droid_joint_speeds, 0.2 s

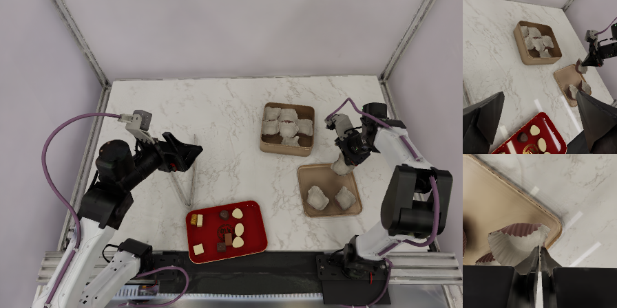R joints -8 92 64 -45 -14 -46, 318 -331 79, 30 21 -93, 65 -76 3, 2. L joints -18 41 47 -18 18 -28, 243 154 303, 79 -58 -20, -41 -74 53, 87. Camera -160 11 969, 49 3 -87, 1 -100 -3

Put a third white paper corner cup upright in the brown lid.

[0.01, 0.33, 0.06, -0.03, 0.01, -0.02, 0.98, 0.00, 0.00, 0.00, 0.00, 0.00, 0.00, 0.00]
